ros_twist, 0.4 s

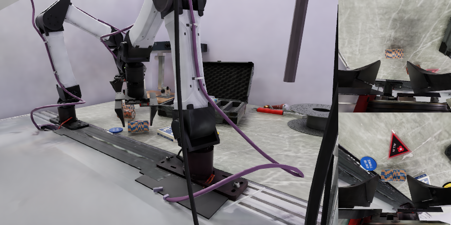R 111 21 38, 20 24 -95, 77 -64 0, 87. L 273 284 86, 32 2 -95, 7 -100 0, 87. Camera -373 -551 264, 73 64 -26, 66 -75 -1

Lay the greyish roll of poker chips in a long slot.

right_twist: {linear: {x: -0.001, y: 0.001, z: 0.001}, angular: {x: -0.01, y: 0.01, z: 0.00}}
right_gripper: {position: 0.058}
left_twist: {linear: {x: 0.001, y: 0.000, z: 0.000}, angular: {x: 0.00, y: 0.00, z: 0.00}}
left_gripper: {position: 0.087}
